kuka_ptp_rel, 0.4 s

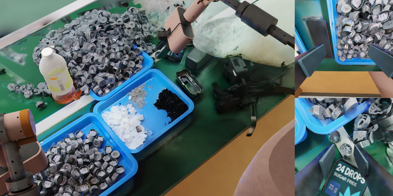R joints 154 -84 -117 -30 52 73 -58, 685 -178 35, 24 44 -87, 89 -46 1, 34. L joints -114 -84 103 -109 -13 131 -20, 453 422 122, 0 2 -100, 2 -100 -2, 78. Camera 35 338 988, 45 -31 -84, -57 -82 0

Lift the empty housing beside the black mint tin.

R: PTP_REL {A1 -1.02, A2 -0.53, A3 3.39, A4 -0.55, A5 -3.11, A6 0.17, A7 -0.89}
R: GRIP(29.8)
L: GRIP(77.3)
